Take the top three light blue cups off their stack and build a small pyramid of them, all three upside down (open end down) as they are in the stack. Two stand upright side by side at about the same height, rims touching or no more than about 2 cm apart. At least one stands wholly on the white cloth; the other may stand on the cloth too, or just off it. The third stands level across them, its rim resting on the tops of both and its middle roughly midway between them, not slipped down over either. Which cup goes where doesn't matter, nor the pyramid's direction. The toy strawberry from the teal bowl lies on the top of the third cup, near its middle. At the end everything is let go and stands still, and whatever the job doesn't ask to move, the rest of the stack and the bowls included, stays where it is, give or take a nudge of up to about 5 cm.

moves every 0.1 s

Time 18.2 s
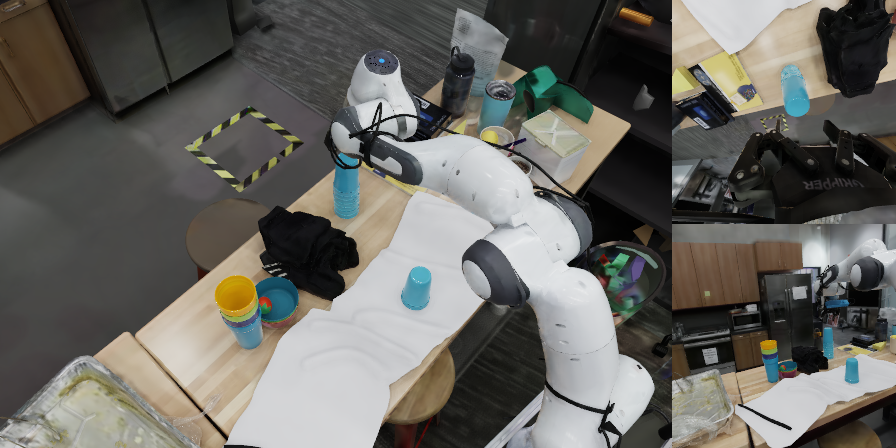C554 R506751493483595526415499447076e576684371

R501500504
R501501503
R501501502
hold
hold
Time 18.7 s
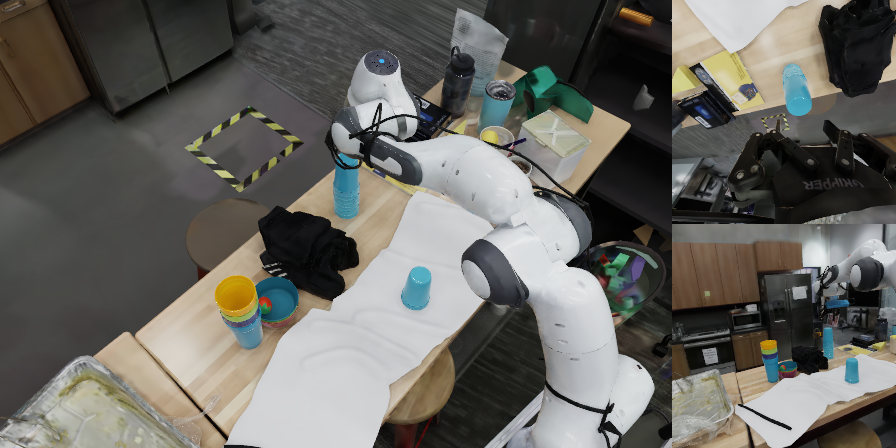C554 R506751494483595527415500447076e576684371

hold
hold
hold
hold
hold
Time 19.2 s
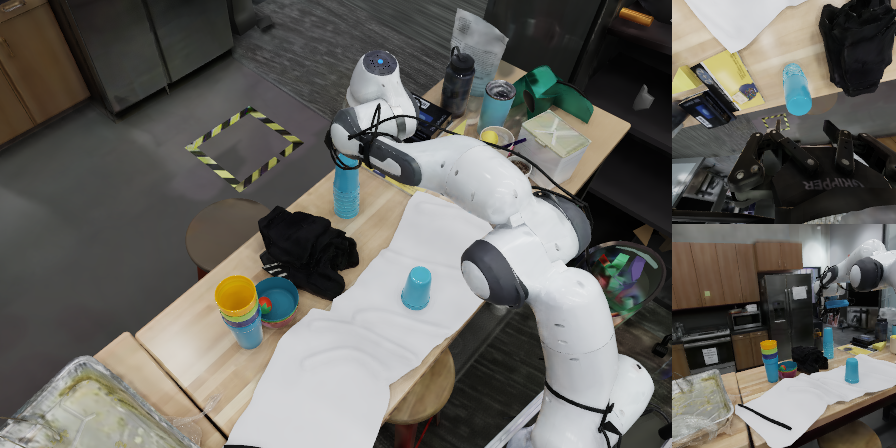C554 R506751494484595527415500448076e576685371

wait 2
R500510500
R500521500
R499535500
R500546498
R500543497
R500536495
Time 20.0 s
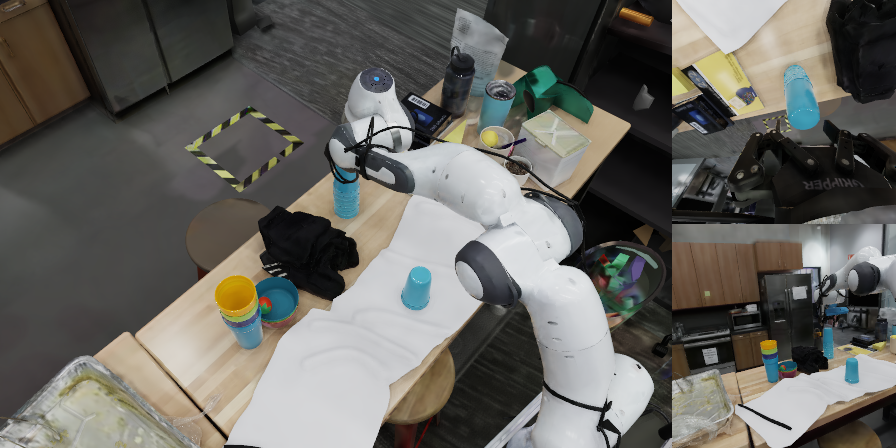C554 R506764495485595528415501448076e574687373

R501521493499500501460
R502509491499500502460
R503501489499500502460
R504498488499500502460
R504497488499499502460
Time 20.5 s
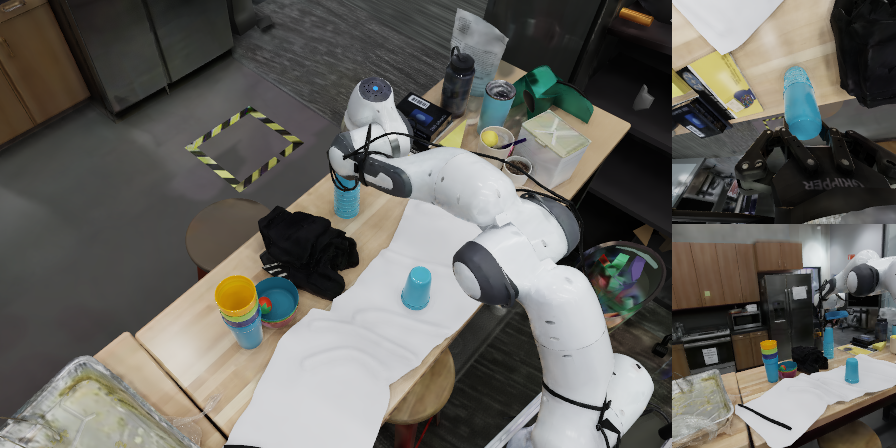C554 R506768495485595528415502448053e574688374

R504497488499499502460
R505484487499499502460
R506472485
R506451485
R506436484
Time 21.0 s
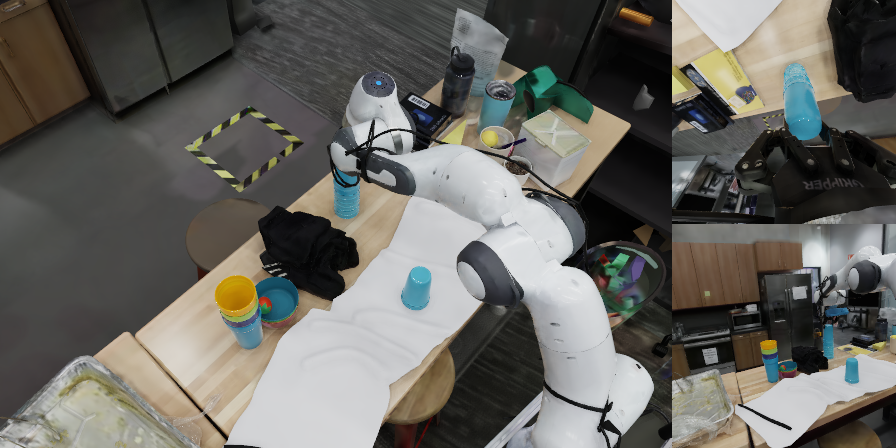C554 R506760495483594530415501448053e575685372

R507425484497499500490
R506421486497500499490
R512428477
R517437468
R528469448
